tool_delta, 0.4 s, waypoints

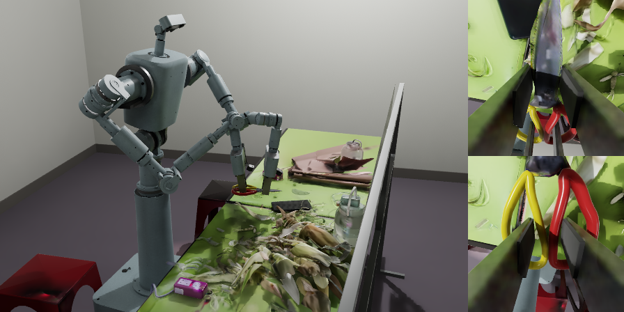R 38 782 1748, 14 99 -1, -9 0 -100, 30. L 133 788 1741, -14 99 1, -4 1 -100, 30. Camera 887, 0 34 94, 100 0 0

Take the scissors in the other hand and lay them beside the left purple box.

R500500500500500500515 L500500500500500500489
